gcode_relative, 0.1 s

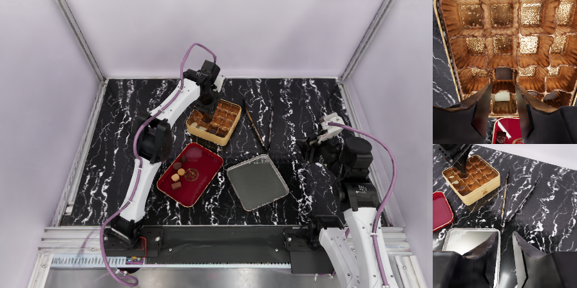R 248 -238 247, 88 41 -25, 43 -90 0, 22. L 479 64 82, 35 -16 -92, -41 -91 0, 33. Camera -186 22 938, 52 0 -86, 1 -100 0

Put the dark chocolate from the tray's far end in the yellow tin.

T1 G91 G1 X0.0 Y0.0 Z0.0 A0.0 B0.0 C0.0 S21.7
T2 G91 G1 X-11.6 Y5.7 Z4.4 A-0.2 B-0.8 C-0.6 S31.9
